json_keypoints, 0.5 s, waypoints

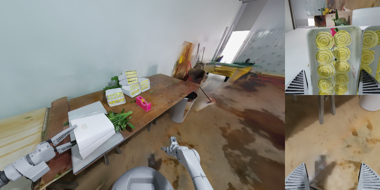R 416 -242 -215, 47 -2 -88, -1 -100 1, 119. L 340 429 148, 83 -53 -15, -10 12 -99, 119. Base. Camera 51 24 642, 84 -1 -55, 0 -100 2
{"right": {"points": [359.8, -240.2, -108.9, 416.3, -172.5, -216.0, 415.2, -311.7, -214.1]}, "left": {"points": [239.4, 492.3, 165.6, 332.3, 436.7, 79.1, 346.7, 420.4, 216.0]}, "base": [0.0, 0.0, 0.000]}

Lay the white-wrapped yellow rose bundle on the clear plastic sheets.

{"right": {"points": [359.7, -240.2, -108.7, 416.3, -172.2, -215.7, 415.2, -312.0, -213.8]}, "left": {"points": [210.5, 510.9, 171.0, 303.7, 455.4, 84.2, 317.9, 439.2, 222.3]}}
